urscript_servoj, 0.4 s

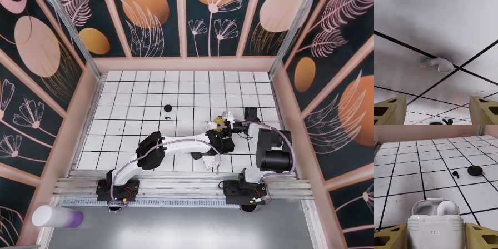R joints -4 88 35 -9 -76 -60, 276 -167 121, 20 96 -21, 98 -21 -1, 45. L joints -75 136 116 -79 -24 70, 180 -89 50, 36 24 -90, -54 84 1, 49. Camera -186 -53 947, 49 2 -87, 1 -100 -2
servoj([-0.0754, 1.5277, 0.6135, -0.1502, -1.3345, -1.0435]) # right
rq_move(133) # right
servoj([-1.3018, 2.3781, 2.0260, -1.3734, -0.4259, 1.2234]) # left
rq_move(120) # left

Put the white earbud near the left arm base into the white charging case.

servoj([-0.0754, 1.5276, 0.6136, -0.1502, -1.3323, -1.0435]) # right
rq_move(170) # right
servoj([-1.3006, 2.3751, 2.0165, -1.3703, -0.4223, 1.2231]) # left
rq_move(116) # left
